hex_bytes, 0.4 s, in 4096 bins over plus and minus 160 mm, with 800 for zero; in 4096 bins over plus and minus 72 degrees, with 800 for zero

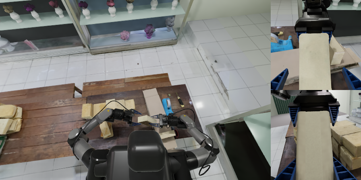R 122 1031 219, -99 11 5, 6 10 99, 48. L 29 995 227, 94 31 -10, -7 -10 -99, 82. Camera 1259, -1 89 45, 100 1 0

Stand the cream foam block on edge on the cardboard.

800800800800800800F7A8018057AB800800800306
